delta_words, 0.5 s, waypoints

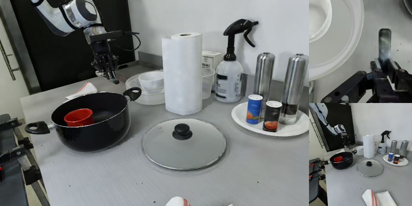R -218 267 856, 24 92 -31, -78 -1 -62, 16. Camera 384, -4 43 90, 100 10 0

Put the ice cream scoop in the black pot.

R right 17 up 42 near 123 tipnear 2 ccw 9 tipleft 3 close 16
